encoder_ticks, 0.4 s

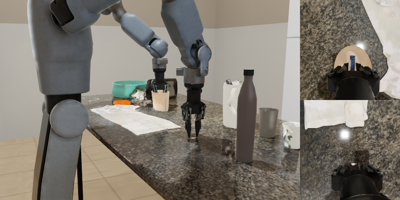R joints -116 -37 50 103 38 -21 -40, 393 -349 14, 0 0 -100, 100 1 0, 32. L joints 128 69 -61 -78 -56 9 47, 530 156 28, -3 -12 -99, -97 23 0, 25. Camera -231 -1257 331, 44 88 -17, 90 -44 0
723,1624,2623,3225,2476,1804,1591,32,3503,2830,1355,1161,1405,2154,2582,25

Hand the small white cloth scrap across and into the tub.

715,1616,2622,3218,2482,1807,1598,27,3503,2830,1355,1161,1405,2154,2582,25
